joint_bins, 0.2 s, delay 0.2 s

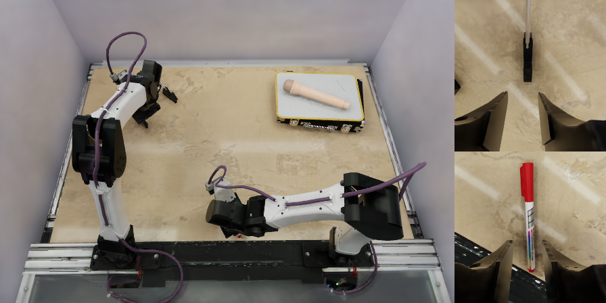R joints 80 92 49 -23 21 42, 94 5 34, 42 30 -86, 56 -83 -2, 34. L joints -9 116 92 -46 -30 -51, 448 296 83, 36 45 -82, 74 -67 -5, 38. Camera -172 12 959, 48 0 -88, -1 -100 0

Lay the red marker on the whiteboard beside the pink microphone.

128 128 128 128 128 128 99 128 128 128 128 128 128 109
